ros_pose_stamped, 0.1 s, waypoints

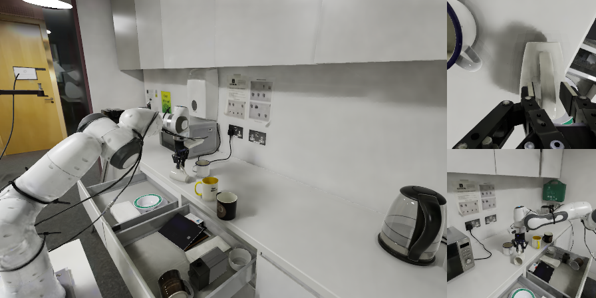R 692 245 92, -3 3 -100, -93 -36 2, 34. Camera 82 -775 580, 64 70 -31, 74 -67 2
pose: {position: {x: 0.6919, y: 0.2452, z: 0.0916}, orientation: {x: -0.825, y: 0.564, z: 0.023, w: 0.003}}
gripper: {position: 0.0343}

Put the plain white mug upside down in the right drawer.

pose: {position: {x: 0.6874, y: 0.2521, z: 0.0956}, orientation: {x: -0.803, y: 0.544, z: 0.203, w: 0.137}}
gripper: {position: 0.0334}
